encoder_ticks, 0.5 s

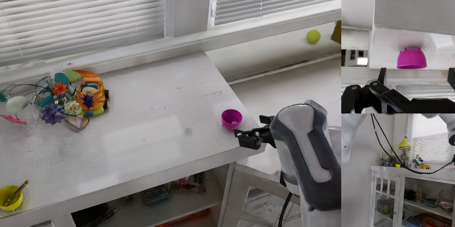R joints -46 26 15 -88 62 142 -87, 733 -378 52, 83 17 -54, -20 98 1, 88. Camera 229 51 751, 64 -26 -72, -38 -93 0
1523,2347,2213,1049,2753,3661,1058,88

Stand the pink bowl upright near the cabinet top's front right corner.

1513,2349,2221,1053,2767,3650,1037,88
